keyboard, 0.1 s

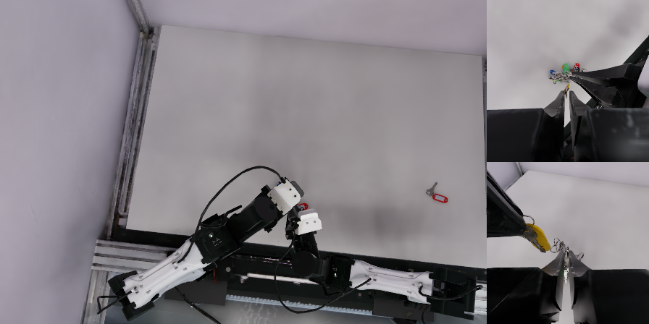R 127 1160 160, -21 12 97, 98 0 21, 1. L 85 1087 156, 63 60 49, 61 0 -79, 3. Camera 1369, 0 97 23, 100 0 0

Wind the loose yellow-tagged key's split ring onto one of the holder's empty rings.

R> x1 L> x3
